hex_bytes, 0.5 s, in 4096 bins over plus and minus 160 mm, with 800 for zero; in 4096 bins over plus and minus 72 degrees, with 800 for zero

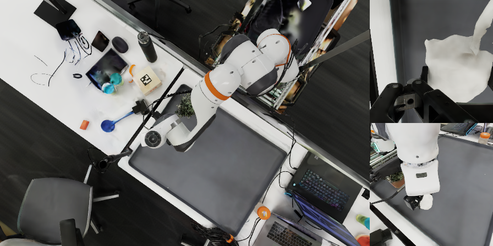R -127 1087 -12, 0 100 4, 82 2 -58, 73. Camera 1169, 0 100 6, 100 0 0

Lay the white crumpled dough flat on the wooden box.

B7420D78B7FF80494E5F9
